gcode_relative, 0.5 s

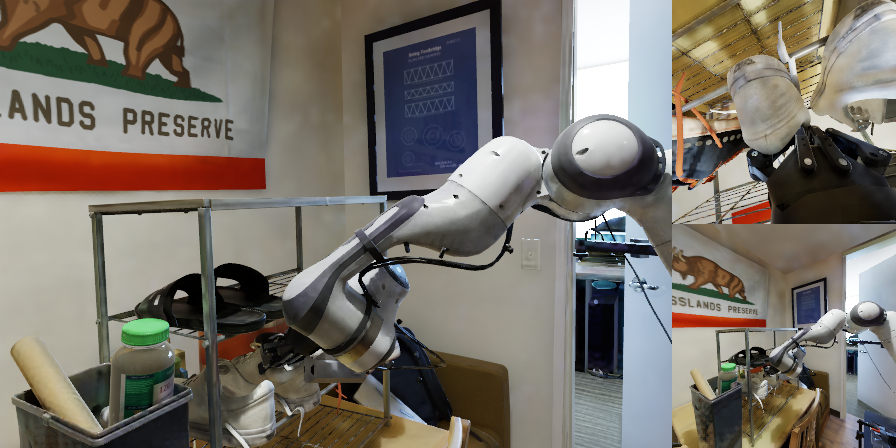R 745 111 299, 79 8 -60, 14 94 31, 8. Camera 130 694 621, 60 -80 -6, -80 -60 -2

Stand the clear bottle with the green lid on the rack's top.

G91 G1 X1.7 Y0.4 Z-0.3 A-0.1 B0.2 C0.0 S23.7
